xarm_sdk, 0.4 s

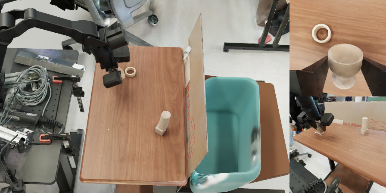R 438 113 59, 32 11 -94, 24 -97 -3, 45. Camera 610 -819 1195, -5 59 -80, 100 8 0
arm.set_servo_cartesian([437.5, 113.1, 58.7, -177.9, -19.9, 13.2])
arm.set_gripper_position(443)

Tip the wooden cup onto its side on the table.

arm.set_servo_cartesian([431.0, 99.8, 51.7, -178.7, -8.0, 12.6])
arm.set_gripper_position(386)
